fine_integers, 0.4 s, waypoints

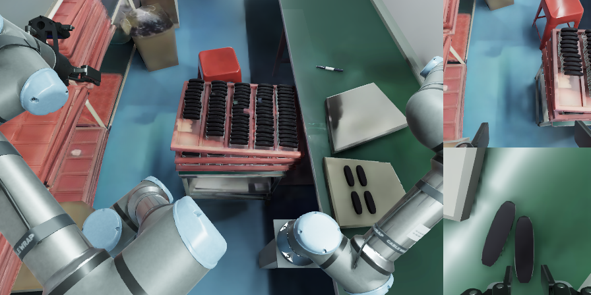R 485 -940 50, 0 0 -100, 60 -80 0, 33. L 373 363 404, 45 -1 -89, -1 -100 1, 88. Camera -130 -41 936, 48 1 -88, 1 -100 -1
48549,-94043,5047,29805,9909,-54,3293,37271,36315,40354,30455,-64,7232,8758

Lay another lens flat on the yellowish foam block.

48743,-93585,1541,29802,9912,-73,3347,37272,36315,40358,30455,-65,7233,8760
